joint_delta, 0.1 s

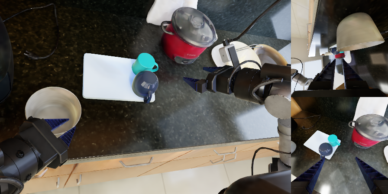R joints -35 -57 -5 -115 -64 83 -81, 493 -260 185, 67 31 -67, 42 -91 -1, 103. L joints 4 47 9 -142 71 60 -67, 355 139 125, 56 -61 -56, 78 61 12, 25. Camera 150 193 701, 41 -40 -82, -18 -91 36

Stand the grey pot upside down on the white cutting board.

R509492483508487499485501 L509495496501495495506499
